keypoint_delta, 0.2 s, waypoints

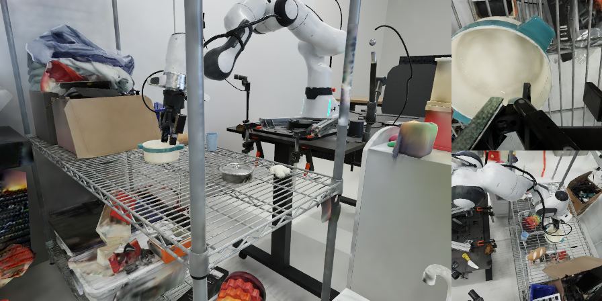R -189 215 934, -15 98 -14, 59 -3 -81, 54. Camera 293, 0 25 97, 100 0 0

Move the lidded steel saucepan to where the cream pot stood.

R548475459528505527489500498
